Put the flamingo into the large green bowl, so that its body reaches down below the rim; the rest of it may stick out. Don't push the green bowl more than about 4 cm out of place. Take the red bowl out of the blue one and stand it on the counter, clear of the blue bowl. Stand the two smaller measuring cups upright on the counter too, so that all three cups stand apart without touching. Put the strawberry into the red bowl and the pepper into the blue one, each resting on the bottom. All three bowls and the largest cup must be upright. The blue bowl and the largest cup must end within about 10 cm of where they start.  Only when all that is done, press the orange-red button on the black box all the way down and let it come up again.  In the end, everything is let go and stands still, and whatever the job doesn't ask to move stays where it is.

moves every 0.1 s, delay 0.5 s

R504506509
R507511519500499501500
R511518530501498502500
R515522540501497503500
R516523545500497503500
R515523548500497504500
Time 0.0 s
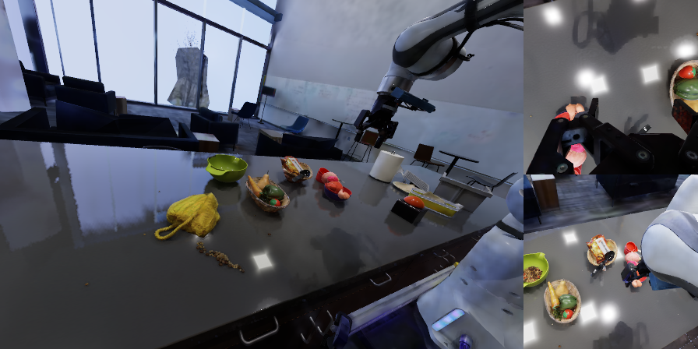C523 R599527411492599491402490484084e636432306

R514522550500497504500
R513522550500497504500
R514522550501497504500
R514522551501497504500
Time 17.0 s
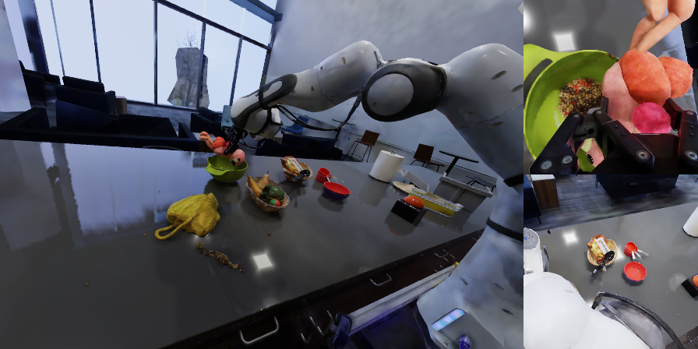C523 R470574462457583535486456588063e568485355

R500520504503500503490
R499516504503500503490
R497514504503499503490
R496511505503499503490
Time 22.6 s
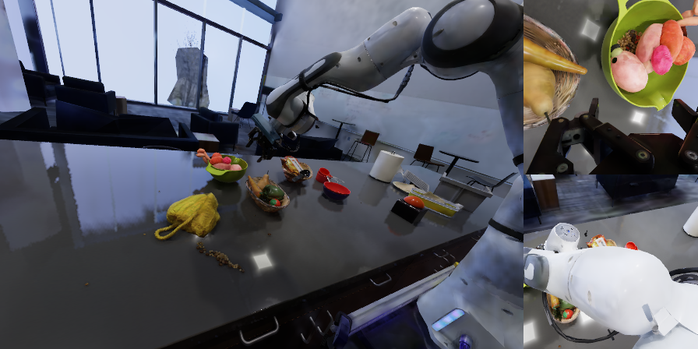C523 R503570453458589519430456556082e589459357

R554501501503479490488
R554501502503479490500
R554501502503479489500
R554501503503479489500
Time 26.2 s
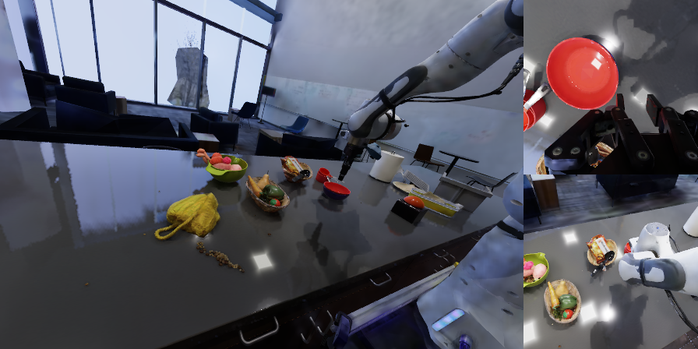C523 R611573450506599511453513413030e623441349

R509497513504501498500
R509497512504501498500
R508498511503501499500
R505499508
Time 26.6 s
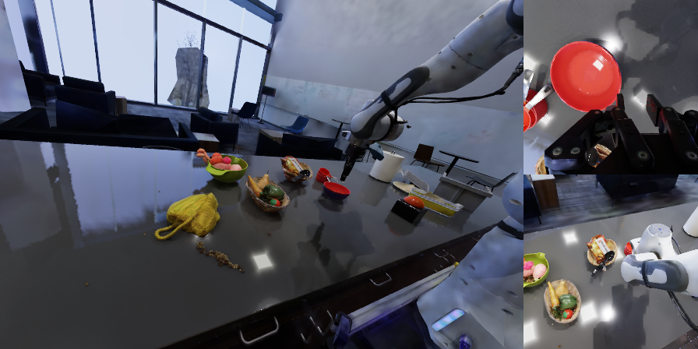C523 R613573450506599512456514411030e623440348

R502500505
R500501503
R499501503
R499501502
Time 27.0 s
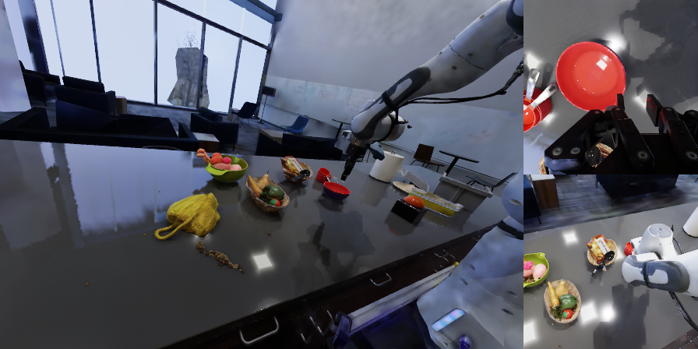C523 R615573451507599515457516411030e623440348

R499501502
R499501502
R499501502
R499501502
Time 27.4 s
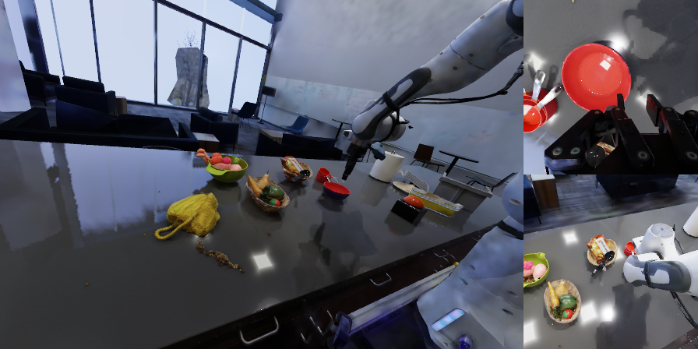C523 R616572452508598516456518412030e624440348

R499502502
R499502501
hold
hold
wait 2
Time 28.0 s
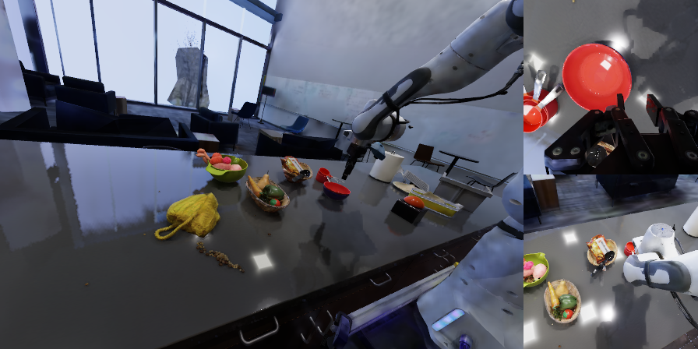C523 R616572453508598516456518412030e623441349

hold
hold
R500509502
R499519504
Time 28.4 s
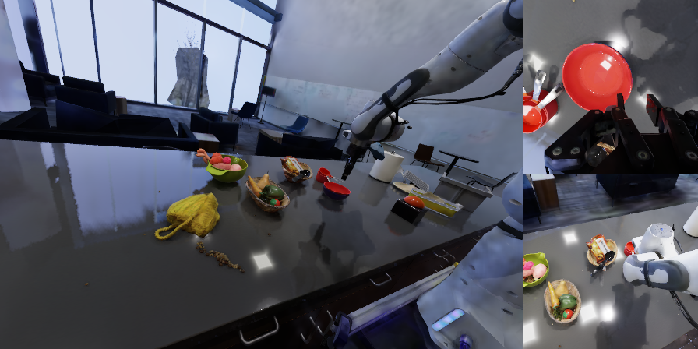C523 R616573453508598516456518412030e623441349

R498531507
R498539509
R498532508
R499531507
R499526505
R500522504
R500519503
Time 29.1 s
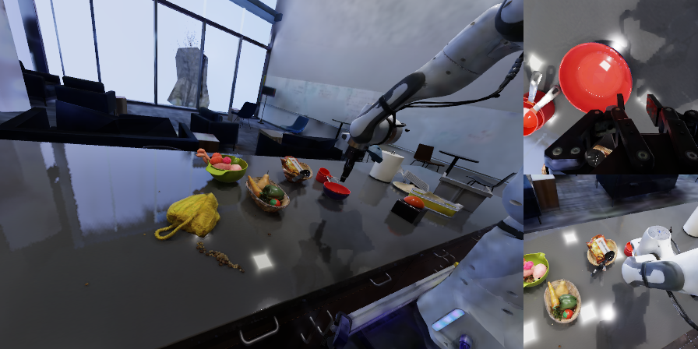C523 R615577453508598516456518412030e622442352

R500517503
R499514503
R499512503
R499511503
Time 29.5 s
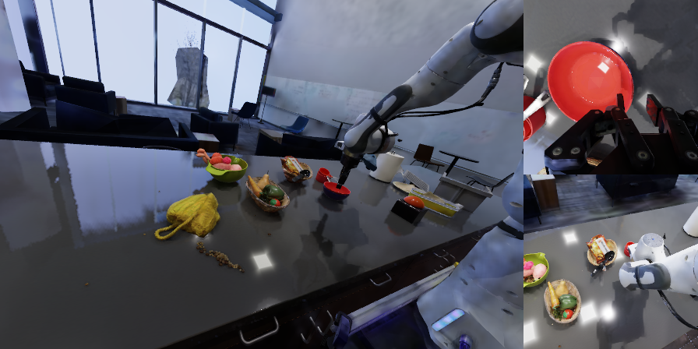C523 R615587454509598515457517412030e620447359

R500510503
R500510503
R500508503
R500505502
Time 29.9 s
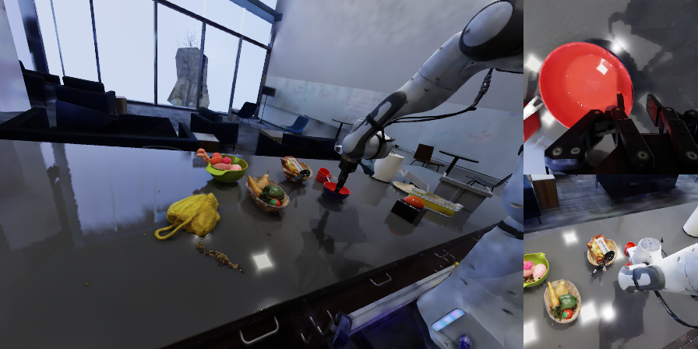C523 R615592454509598515457517411030e620449362

R500503502
R500501502
R500500502
R500500502
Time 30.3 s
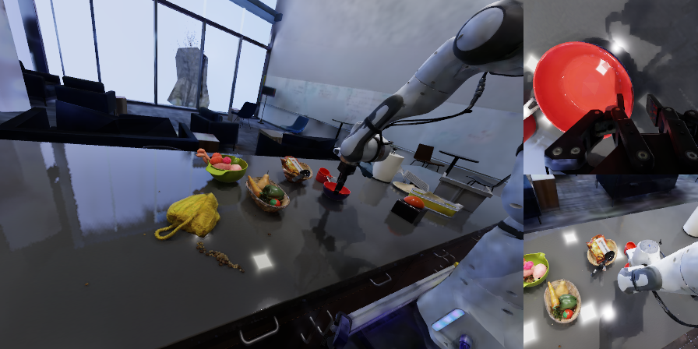C523 R615595455509598515457517411030e619451363

hold
R500500501500501500470
R500500500500500500470
R499500500500500500473
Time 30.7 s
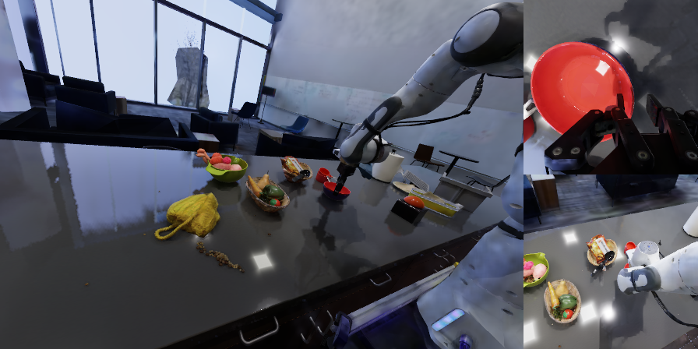C523 R615596455509598515457517412030e619451364

R500500500500500500483
R500500500500500500492
hold
hold
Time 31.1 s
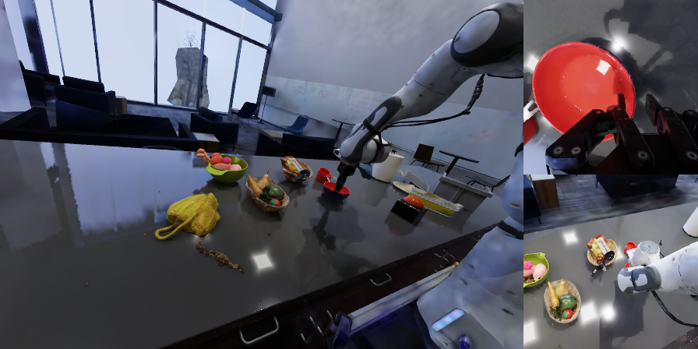C523 R615596455508598516455518412022e619451364

hold
hold
hold
hold
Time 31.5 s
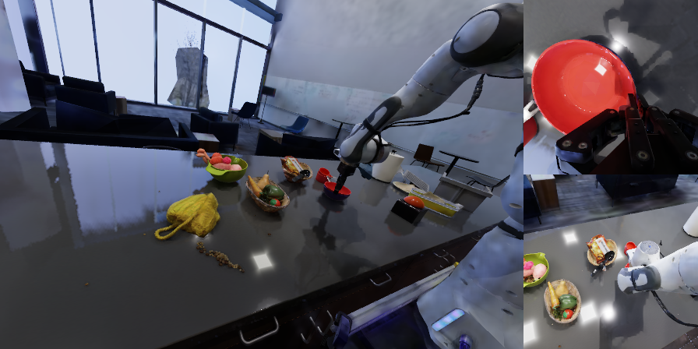C523 R615596455508598516455518412004e619451364

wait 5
R500488500
R500476500
R499456498
R499439494
R495440480
R490447466
R486467452
R485483443497500498497
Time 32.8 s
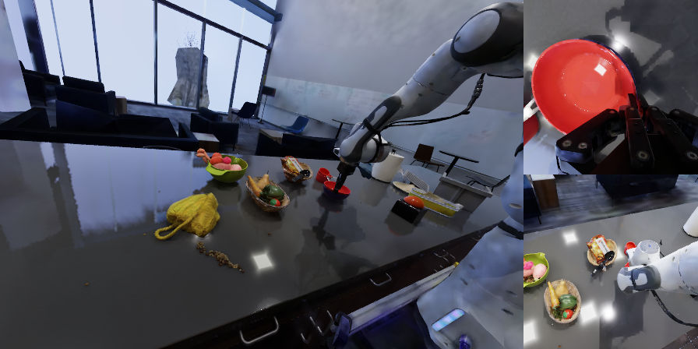C523 R615594456508598517455518412004e619451363

R485493439497501498497
R486496440498502498497
R486495442
R485494444
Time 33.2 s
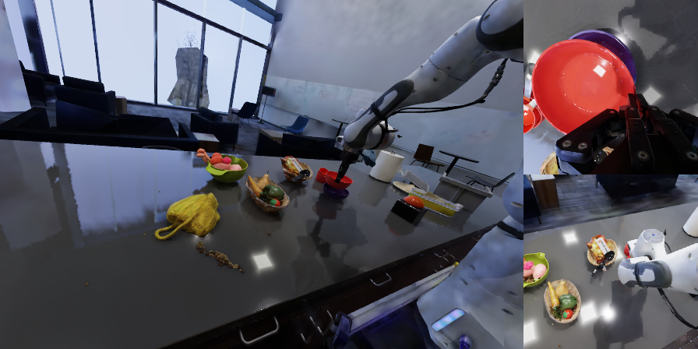C523 R611580456507598518456519412004e620445355

R484494446
R484495447
R484502449
R485508451
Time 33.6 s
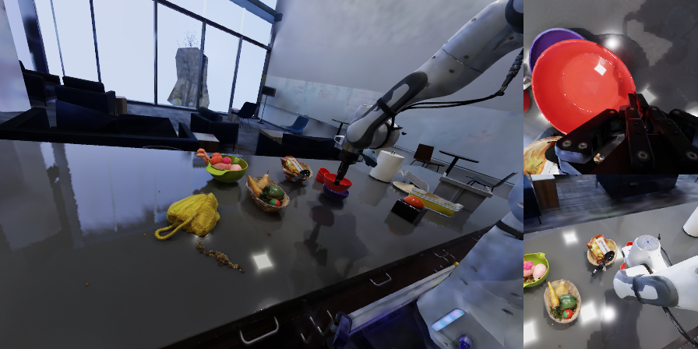C523 R604579442507599515457517411004e621440347

R490518460
R494523470
R498523479
R500523487
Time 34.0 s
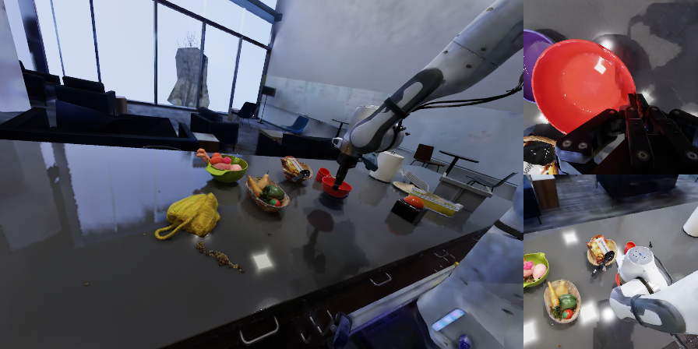C523 R598580429508599514457516411004e621438341

R501521492
R502518495
R502515496
R502511497
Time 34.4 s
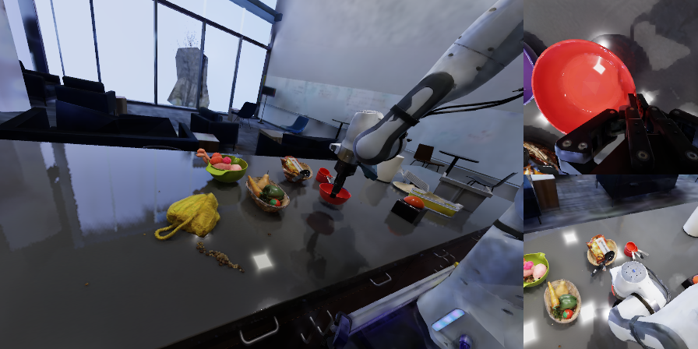C523 R594585420508599515457517412004e620437340

R501509498
R501509499
R501509499
R501510500
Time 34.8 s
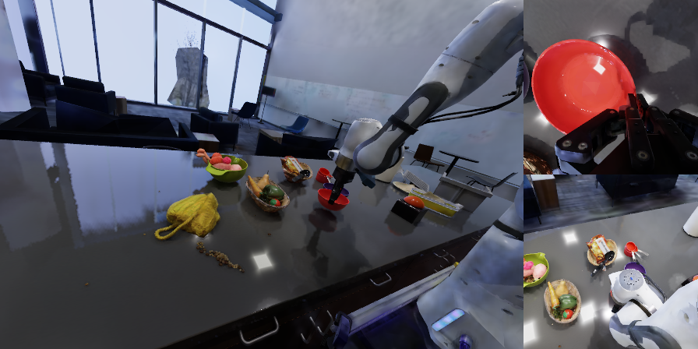C523 R594591418508599515456517412004e618439344

R501507500
R500505500
R500502500501501500527
R500500500501501500527
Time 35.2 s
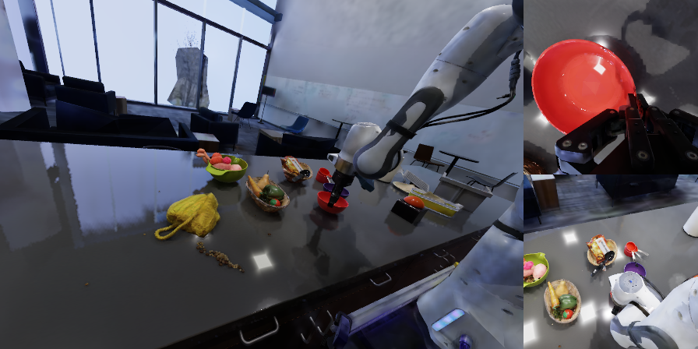C523 R594594417508599515456517412004e617440346

R500500500501501500525
R501500500501501500516
R501500500501501500507
hold
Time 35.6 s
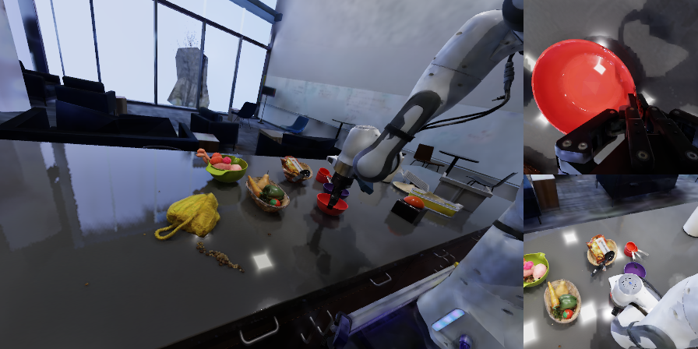C523 R594596417508599515456517412004e616441348

hold
hold
hold
hold
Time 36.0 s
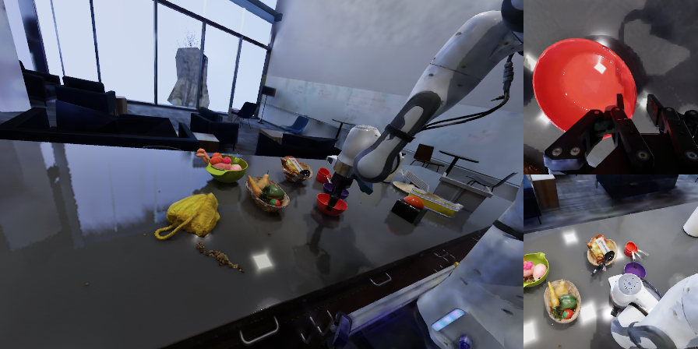C523 R594596417508599515456517412030e616441348

hold
hold
hold
hold
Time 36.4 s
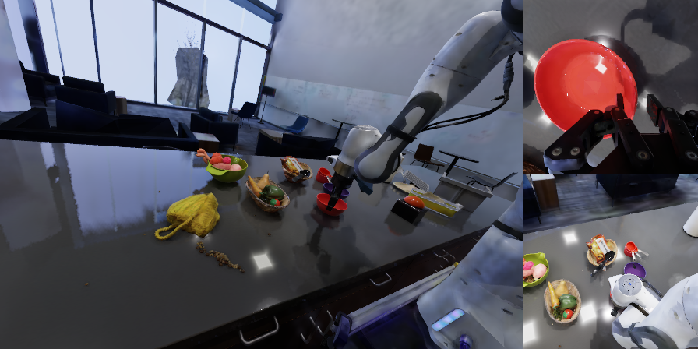C523 R594596417508598516455518412030e616441347

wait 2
R500488499499499500500
R500476499499498500500
R494458499498493500500
R489441497496489500500
R478439495494487499500
R469443494494485500500
R461458493494486500540
R457473493494487500540
R454486493493488499540
R452493494493489499540
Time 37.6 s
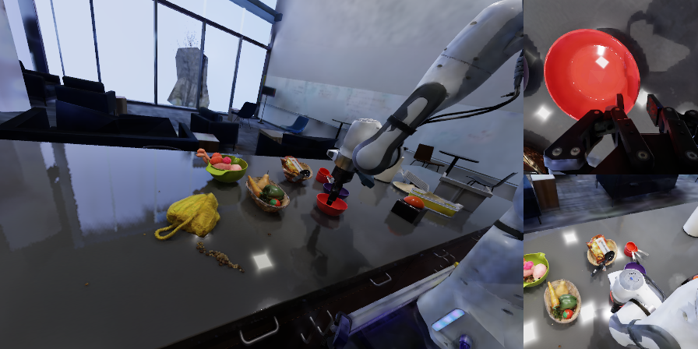C523 R591589419506599515460517410030e619439343

R450497496493489499533
R449499498493490500524
R448501499493490500515
R448501499492490500505
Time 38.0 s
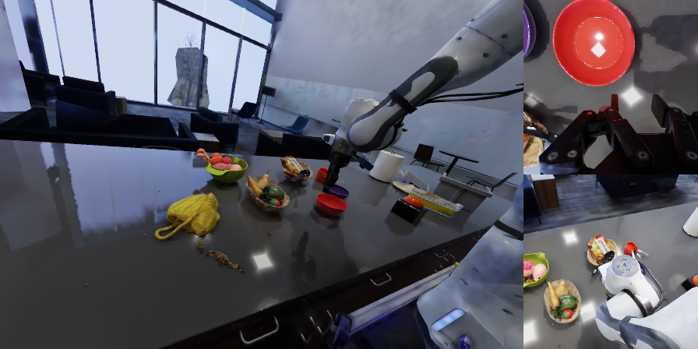C523 R581577419504599514471514405047e620435335

R447501498492490500500
R447500498492490500500
R446500498493490499500
R447500498493490499500
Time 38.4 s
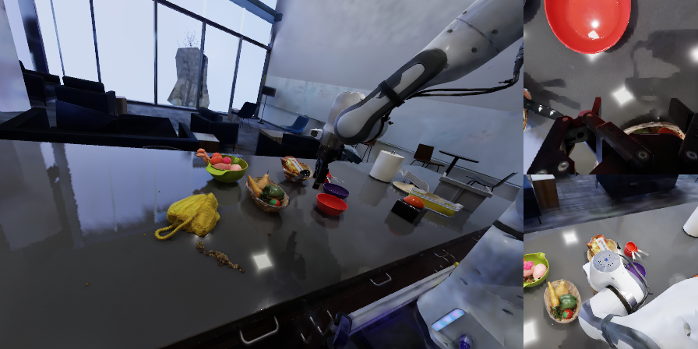C523 R568575418502599512480512403081e617437336

R459500497493492499500
R463500497493492500500
R467500497493493500500
R468499496494493500500
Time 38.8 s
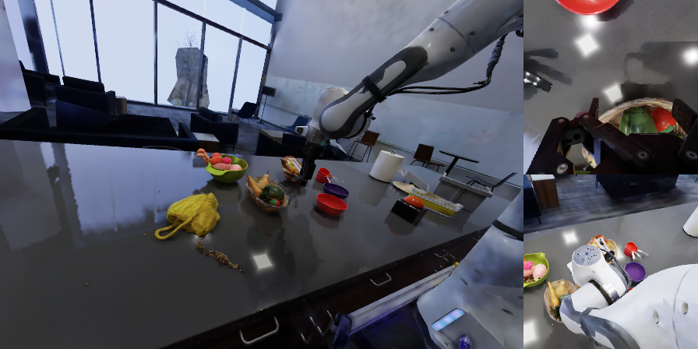C523 R555575419501600509488509401083e612439341

R471498494494494500500
R474498493494495500500
R477498493494495499500
R479497493495495499500
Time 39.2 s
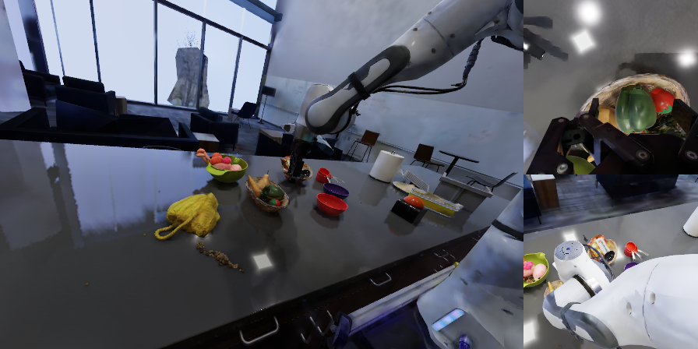C523 R544576420501600507495507400083e608442345

R480497493495496499500
R481497493495496500500
R482497492495496500500
R483497492495496499500
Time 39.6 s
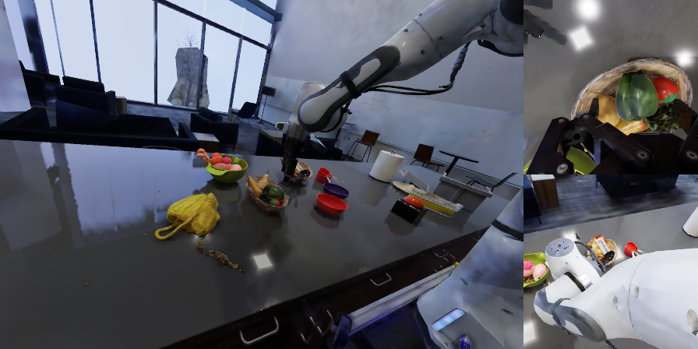C523 R538576421500600505499505400083e605444347

R486497492495496499500
R488497492495497499500
R490497492495497499500
R492497492495497499500
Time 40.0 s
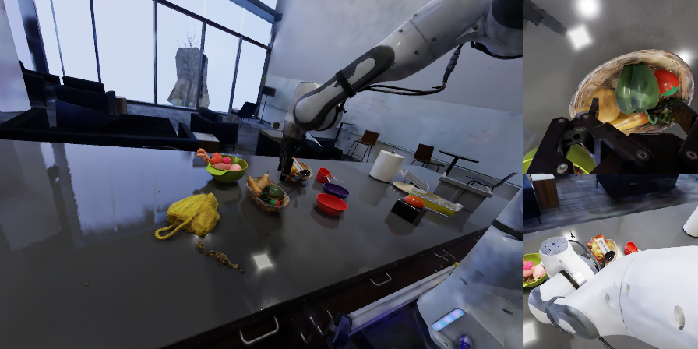C523 R534576421500600505501505400083e604445349

R492496491495497500500
R492496491496497500500
R493496493496498500500
R495498495
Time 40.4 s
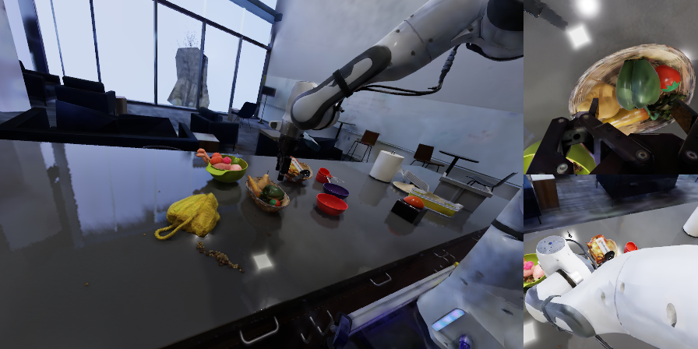C523 R532576421500600504502504400083e603446349

R498499497
hold
hold
hold
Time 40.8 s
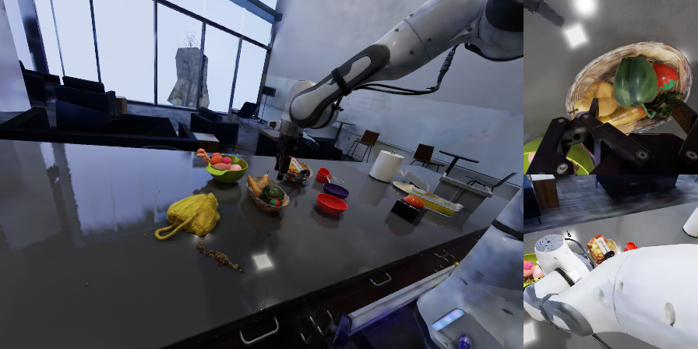C523 R531576420500600502504502400083e603446349

hold
hold
hold
R502510498501504500500
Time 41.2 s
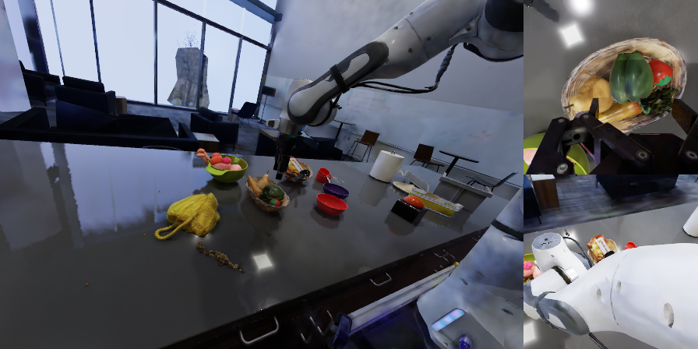C523 R530575419500600500505500400083e602447350

R504521495501507500500
R504532493501508500500
R504537494501508500500
R502534496502506501500
R501529498503505501500
R500524500503503501500
R500517500503502501500
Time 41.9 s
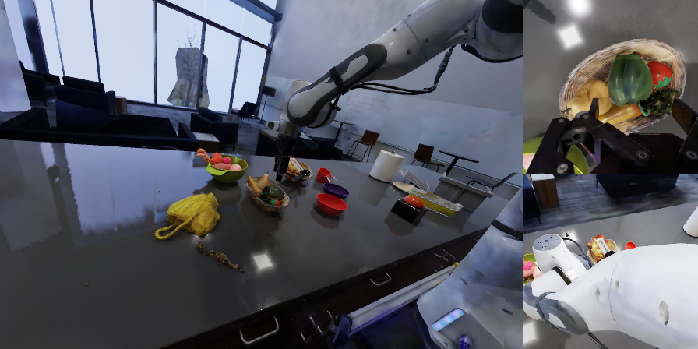C523 R531577418501600499502499400083e602447350

R500515501504502501500
R500512502504502501500
R500512502504502501500
R501510502504502500500
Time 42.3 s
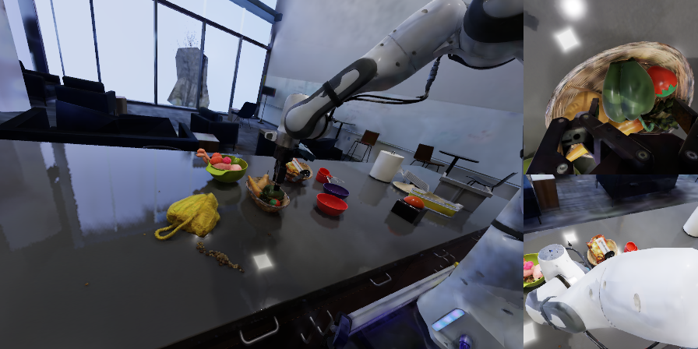C523 R531587416501600497498497400083e599451354

R501510502504501500500
R500511502504501500500
R500510502504501501500
R500508503504501501500
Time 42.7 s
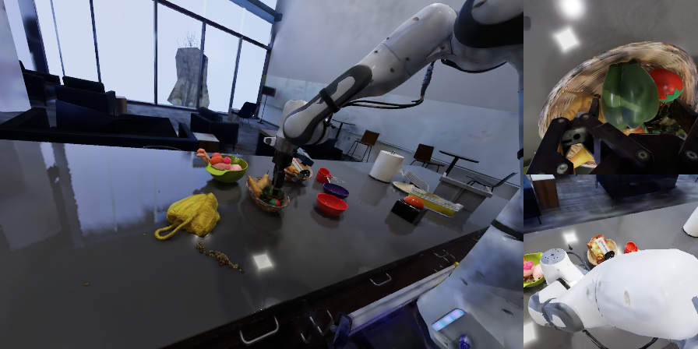C523 R531591416501600497497497400083e598452355

R500505503504501501500
R500503503504501500500
R500502503504501500500
R500502503504501500460
